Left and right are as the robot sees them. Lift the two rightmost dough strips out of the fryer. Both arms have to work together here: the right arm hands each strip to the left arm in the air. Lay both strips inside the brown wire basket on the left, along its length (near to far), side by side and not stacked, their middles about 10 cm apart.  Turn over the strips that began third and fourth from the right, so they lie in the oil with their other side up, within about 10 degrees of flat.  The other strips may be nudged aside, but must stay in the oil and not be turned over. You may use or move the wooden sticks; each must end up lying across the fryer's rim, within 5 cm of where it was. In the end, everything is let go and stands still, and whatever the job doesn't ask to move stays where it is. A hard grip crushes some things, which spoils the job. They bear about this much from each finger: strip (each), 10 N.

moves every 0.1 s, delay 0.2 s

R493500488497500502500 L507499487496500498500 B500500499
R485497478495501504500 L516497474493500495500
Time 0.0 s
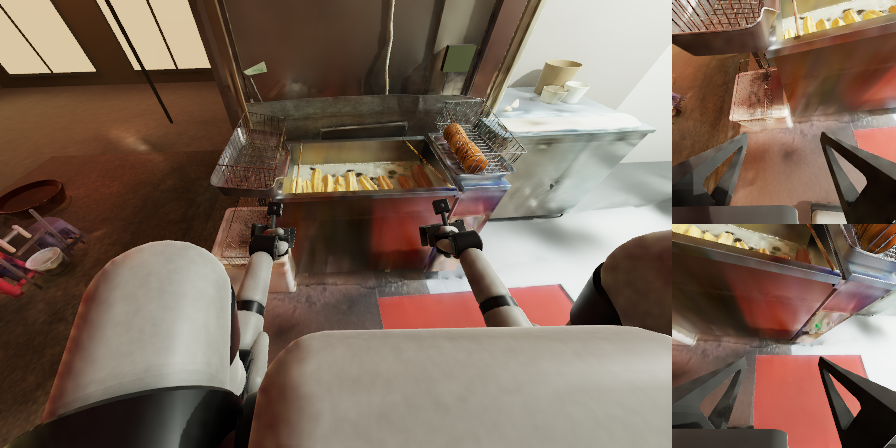C547 R586655385512564575598479502089e577603267 L446654384486564575598520501089e457604266

R480498471493501505500 L519498467491499494500
R480502469492501504500 L519502464490499494500
R480502469492501504500 L519501465491499495500e513510480
R484501481496500503500e487508487 L512500479495499497500e513507488
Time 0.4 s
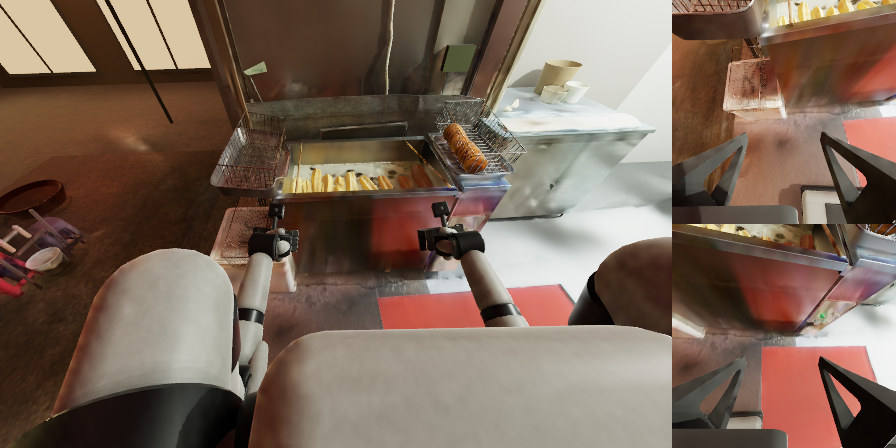C547 R583654378511570571599483502090e576605262 L451652377489571570599515500089e458606261

R484500481496500504500e485508487 L513502478494499496500
R480499475494500505500 L514499472492499495500
R481497471493501505500 L518497467491499494500
R487499482496501503500 L514500479494499495500
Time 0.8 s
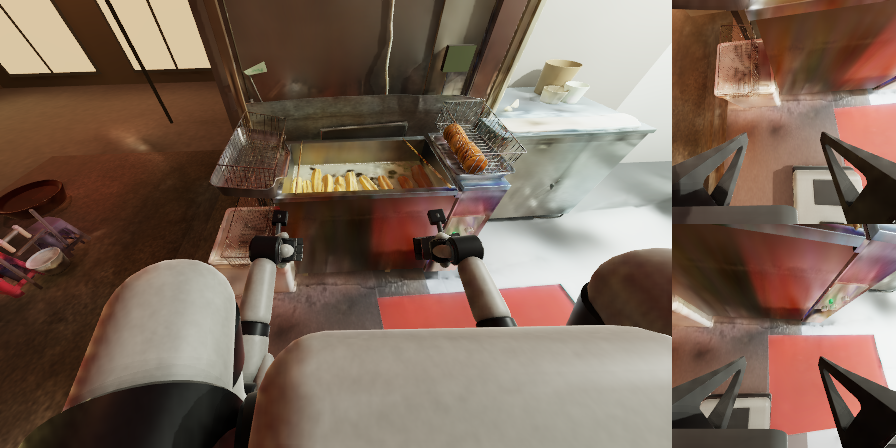C547 R576655366508577563599488502090e573608256 L457652364493579561600509500089e461609255

R485500482496501504500 L510500484496499496500
R482498479495501504500 L510499484496499497500
R480498477494500505500e483505489 L510500483495499497500
R483499482495500504500e484504491 L510500486496500497500
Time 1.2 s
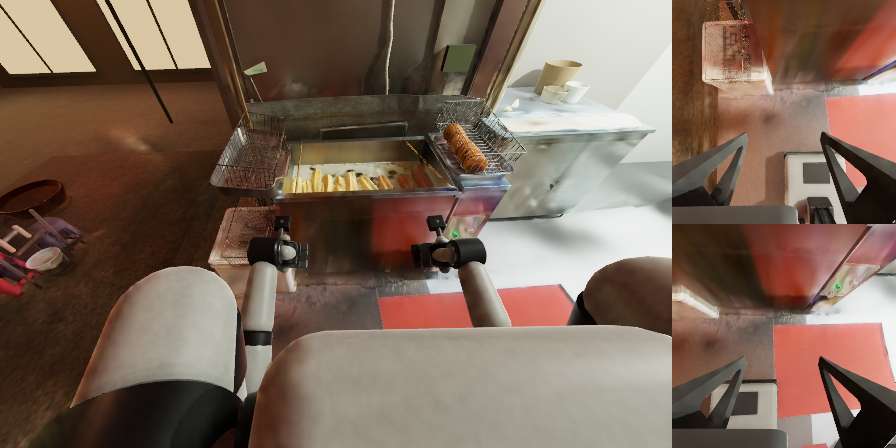C547 R573655359507582557600491501090e570610252 L461651356497584555600504500089e463610252

R489499490498500503500 L508499492498500498500
R491498492499500502500 L505500497e509502498
R493498491498501501500 L503502499e508502500
R492498492498501502500 L504501500
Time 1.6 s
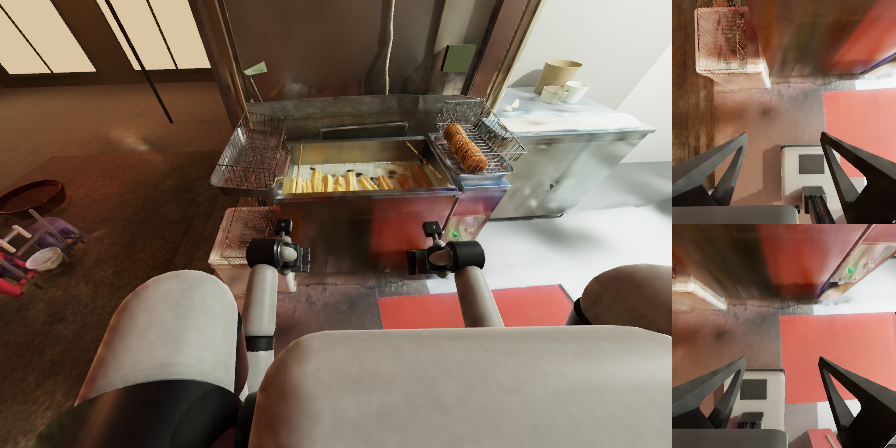C547 R567655351502586551600496501090e566611248 L463650351499586550600501500089e465610249

R491498494 L504501500
R493498494499500501500 L504501500
R493499493 L503501500
R493498494499500502500 L502501499
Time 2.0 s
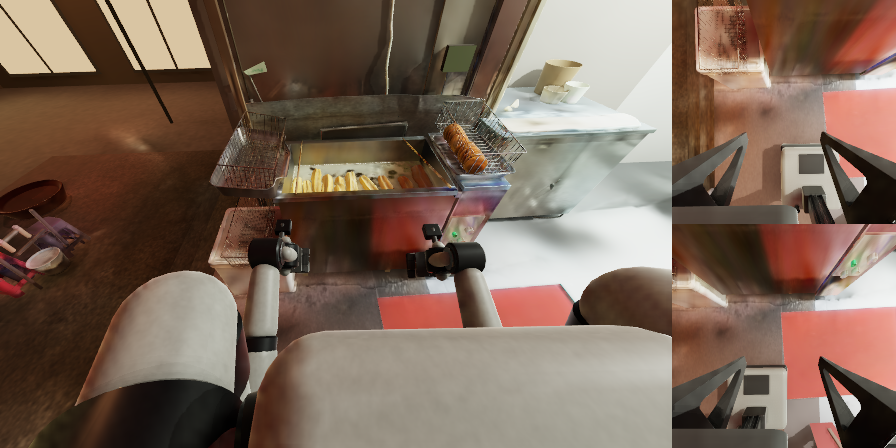C547 R566655348502587548600498500090e564611247 L463651351499586550600501501089e466611249

R493498495
R495498498
R495498500
R496498501
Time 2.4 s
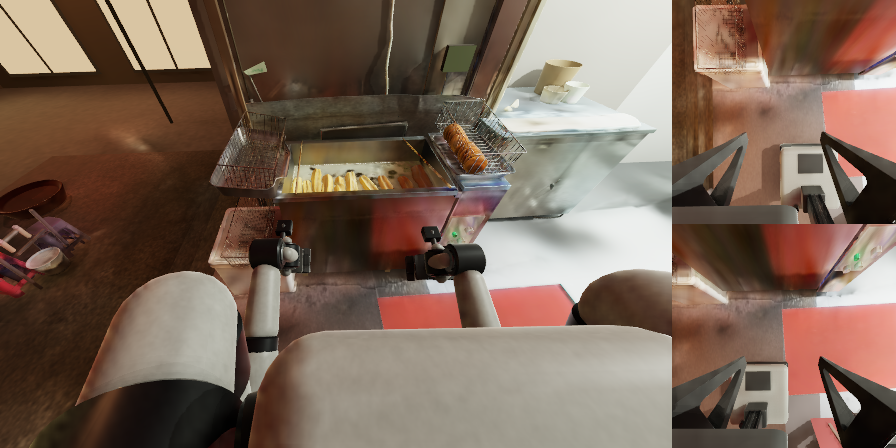C547 R564655345501589546600498500090e564612246 L464651350499587550600501501089e466611249

R496498501
R496498501
R496498501
R496498501
R498499500
hold
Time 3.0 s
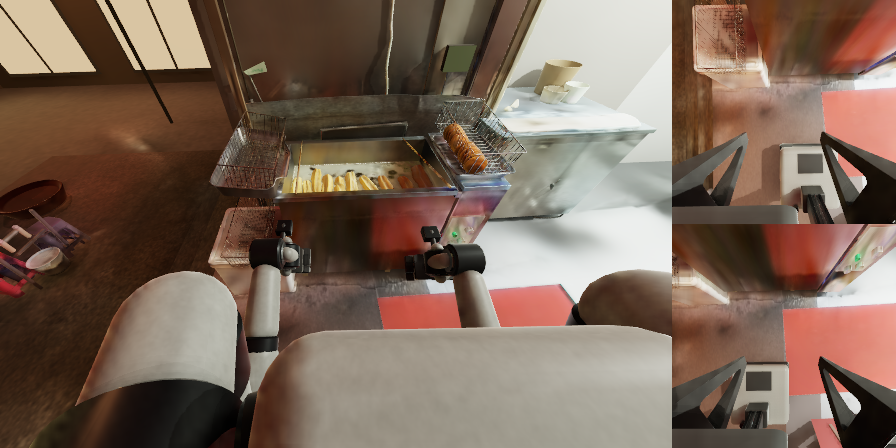C547 R564655345501588547600499500090e563612245 L464651350499587550600500501089e467611249

B505498500
B509497500
B514495500
B517494500
B518494501
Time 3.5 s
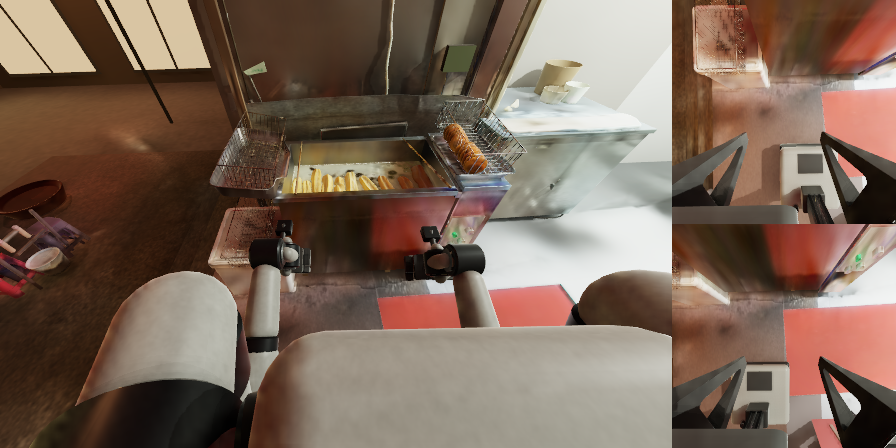C547 R563654345500588547600499500090e563612246 L464651351499587550600500501089e467611250

B519494501
B519494501
B519494500
B519494500
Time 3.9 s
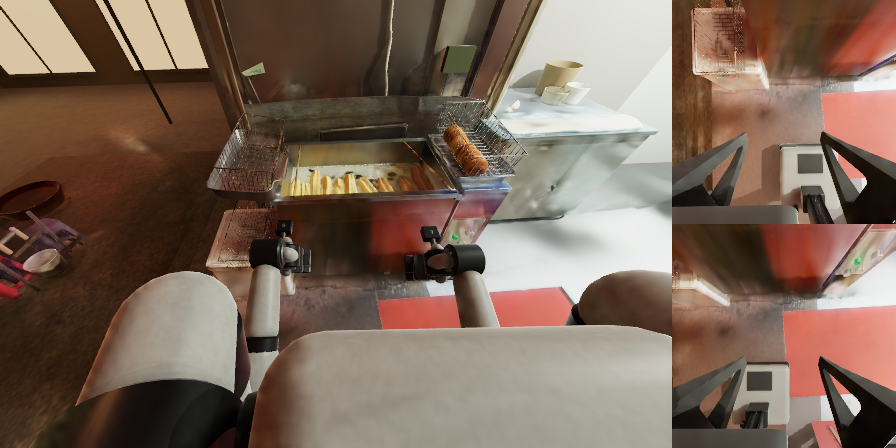C547 R560655346500588547600499501090e561612246 L461651350499587550600500502089e465611249

B518494501
B518493501
B518493500
B518493500
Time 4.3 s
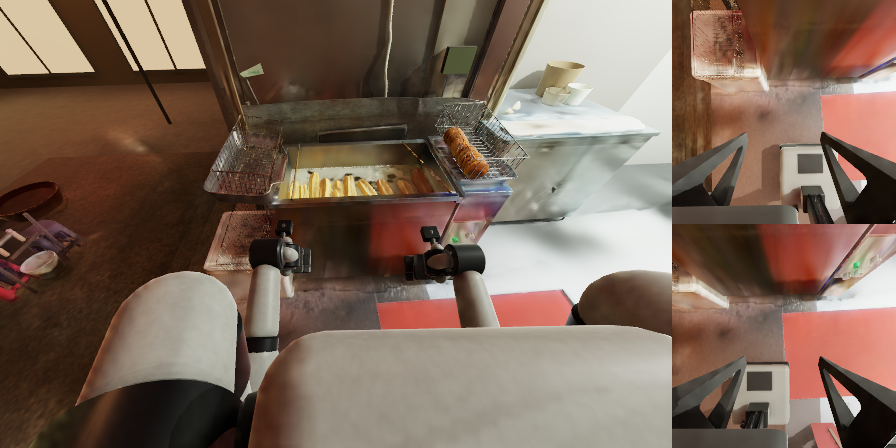C547 R560655344500588547600499501090e560612245 L461651349499587550600500501089e464611248

B519494501
B519494501
B519494501
B519494501
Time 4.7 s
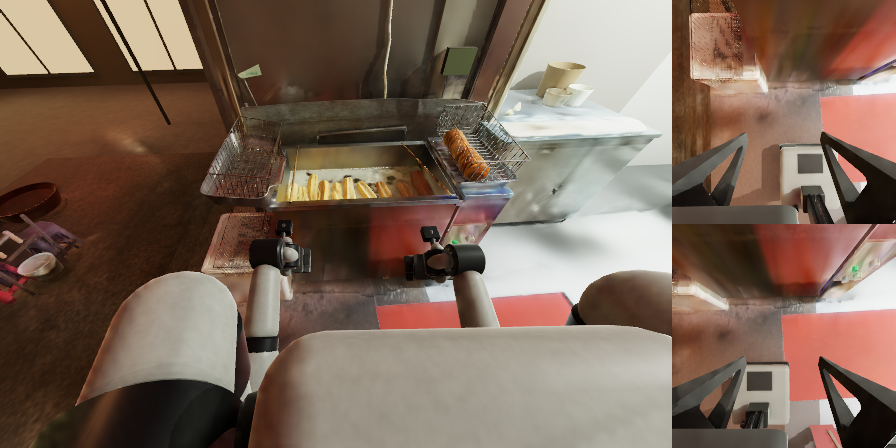C547 R563655347500588547600499501090e563613248 L464652352499587550600500501089e466612251

B518493500
B518493500
B518493501
B518494501
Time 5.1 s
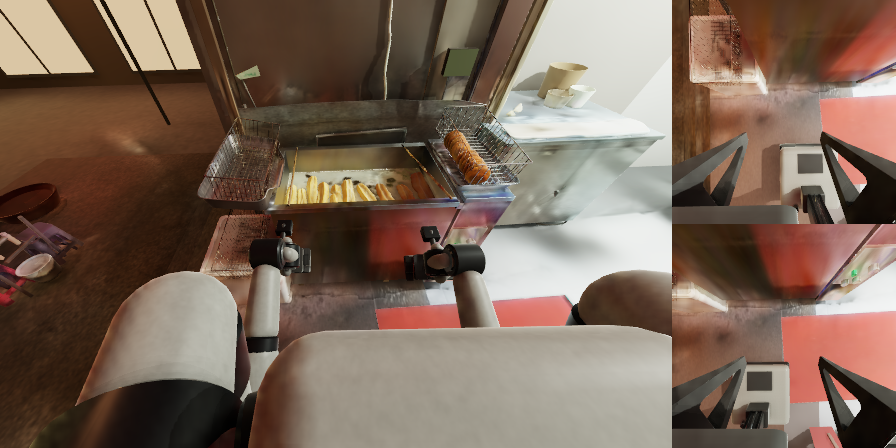C547 R562654346500588547600499502090e564611247 L463650350499587550600500502089e467610249

B519494501
B519494501
B519494501
B518494501
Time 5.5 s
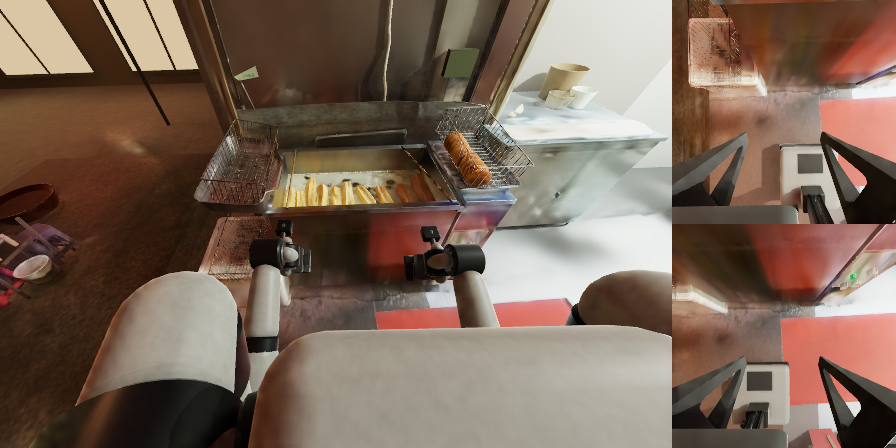C547 R563654346500588547600499501090e564611247 L464650351499587550600500501089e467610250

B518494501
B518493501
B518493501
B519493501
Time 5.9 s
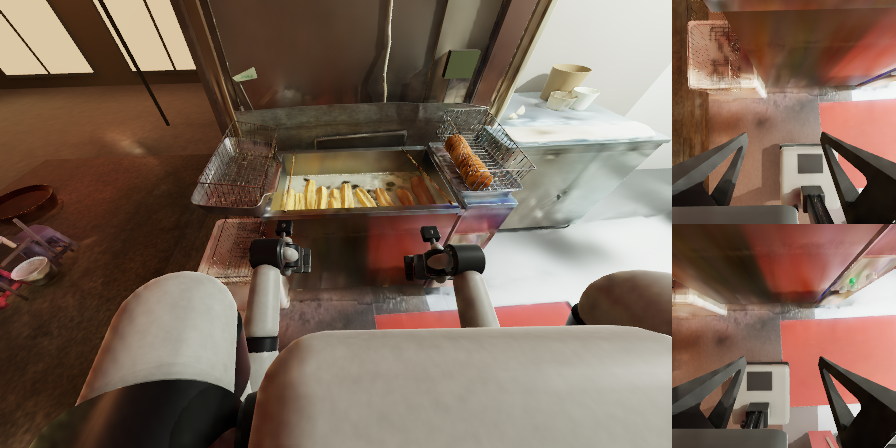C547 R563655347500588547600499501090e563613247 L464652352499587550600500501089e467612251

B519494500
B519494500
B518494501
B518494501
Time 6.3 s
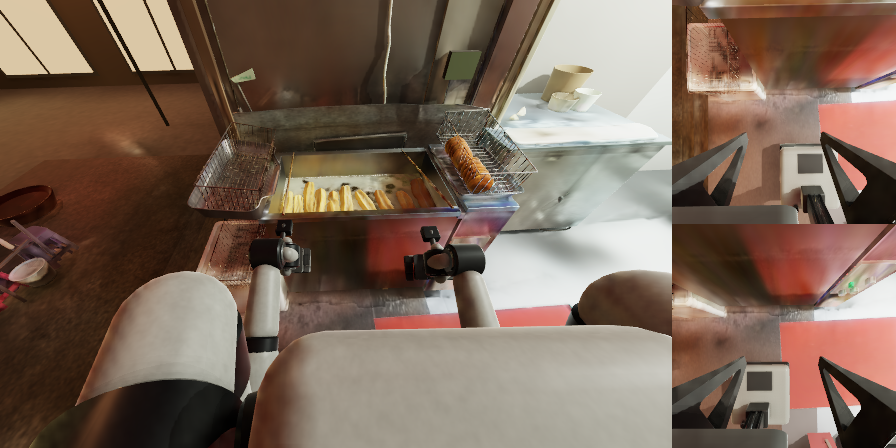C547 R566651346500588547600499501090e567609246 L467648351499587550600500501089e470608249

B518493501
B518493501
B519493501
B519494501
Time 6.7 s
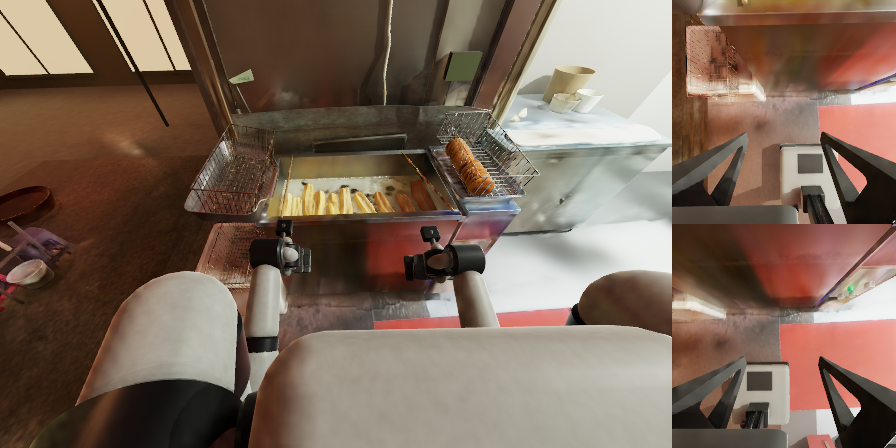C547 R559655344500588547600499500090e559612244 L460651349499587550600500500089e462611248

B519494500
B519494500
B518494501
B518493501
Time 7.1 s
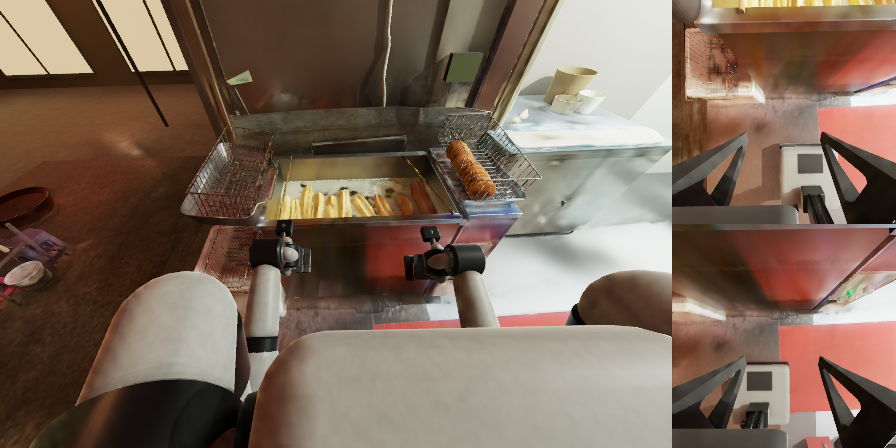C546 R562652349500588547600499501090e563609249 L463648354499587550600500502089e466608252

B518493501
B518493501
B519494501
B519494501
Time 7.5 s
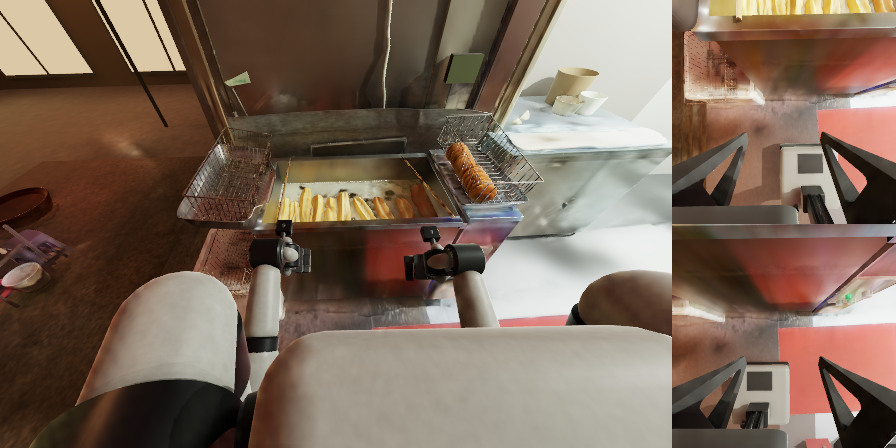C547 R562656347500588547600499501090e562614248 L463653353499587550600500501089e465613251

B519494500
B518494500
B518494501
B518494501
